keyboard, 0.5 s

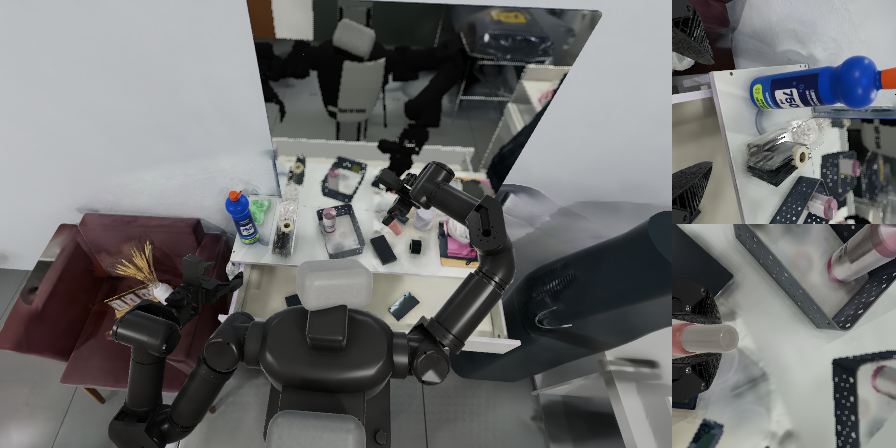R 196 1071 726, -30 94 17, 48 0 87, 27. L -333 1001 492, 26 56 79, 95 0 -32, 92. Camera 1129, 1 84 55, 100 -1 0

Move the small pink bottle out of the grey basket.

R> a4 f8 w3 x11
